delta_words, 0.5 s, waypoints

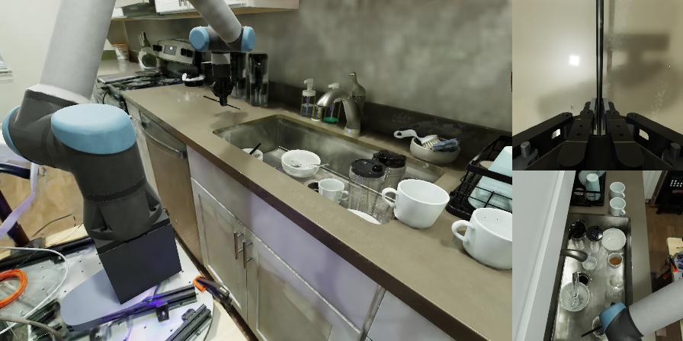R -143 280 1097, 0 100 1, 66 -1 75, 6. Camera 362, 0 50 87, 100 0 0

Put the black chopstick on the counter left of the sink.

R left 38 down 28 away 24 cw 10 close 6
